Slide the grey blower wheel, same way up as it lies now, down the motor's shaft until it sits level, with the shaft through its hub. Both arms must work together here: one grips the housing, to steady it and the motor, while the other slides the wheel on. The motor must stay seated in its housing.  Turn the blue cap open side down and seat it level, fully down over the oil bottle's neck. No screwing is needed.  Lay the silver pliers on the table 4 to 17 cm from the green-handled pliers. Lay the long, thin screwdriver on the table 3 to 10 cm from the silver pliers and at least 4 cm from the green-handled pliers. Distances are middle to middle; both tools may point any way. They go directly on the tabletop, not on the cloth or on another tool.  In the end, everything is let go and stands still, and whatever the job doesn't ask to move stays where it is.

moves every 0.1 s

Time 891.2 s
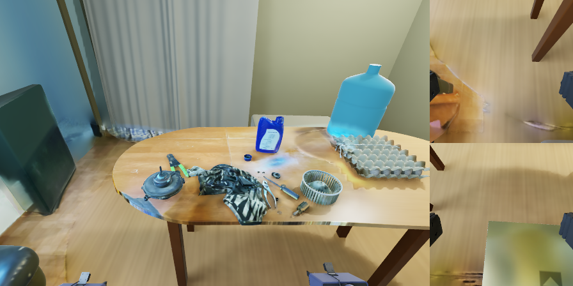C531 R604707354496573568600502503082e614652217 L390712345496576565600503502082e392651210 E500535

E500599
R500502498 L501503498 E500599
R501502498 L501502499 E500553
E500511
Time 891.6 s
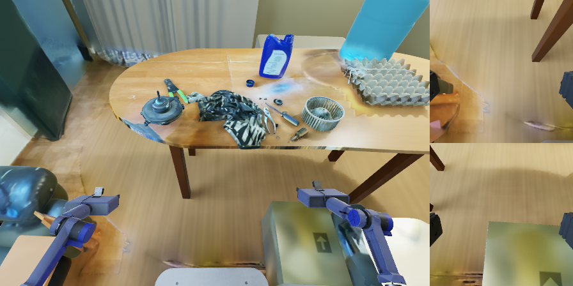C551 R601703350498573568600502501082e608647213 L387707346498576565600503500082e385646211 E500552

hold
hold
R500490498 L500490498501502498500
R501479496499500500500 L499480497501503496500
R502463492497500499500 L498466494502505494500
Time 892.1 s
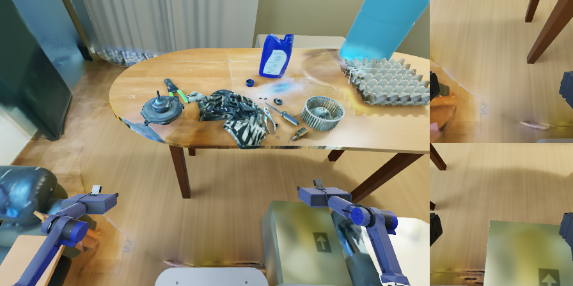C551 R600696348498575567600502501082e608647213 L388701345504575566600498496082e380645209 E500552

R503450489496500499500 L498454492503507492500
R503443488496501500500 L497446491503508490500
R503440488496501499500 L497442490503509490500
R505440485496500499500 L500443485503507488500
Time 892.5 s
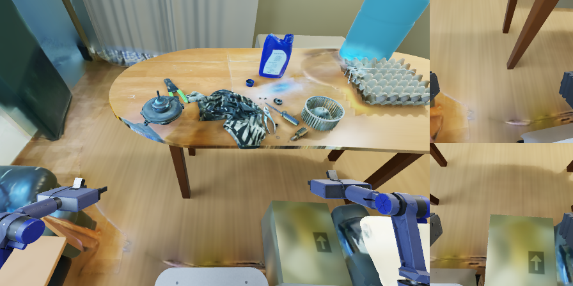C551 R602672342499579561600501500082e611647218 L387677341523570568597484484082e365640204 E500552

R507439485496499500500 L503444481502506486500
R512441480494498499495 L510447473501503483495
R515443476493498499495 L513451468501499481495
R520448472492497500489 L519461460499496479492
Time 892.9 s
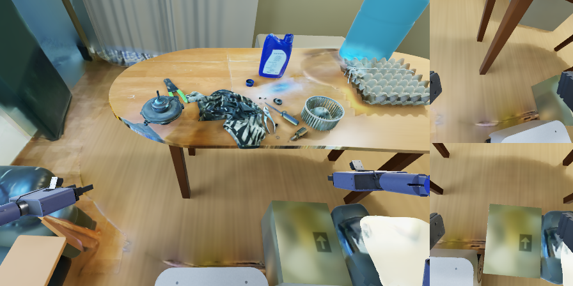C551 R607647332497585553600501503076e619645231 L392655328542559569589459481077e358635194 E500552

R524450469491496501491 L524467455498493478493
R526455467491495501487 L527475453497491477489
R527458466491494501489 L529479451496490477491
R524467470492496501489e545475523 L529481450495489477489
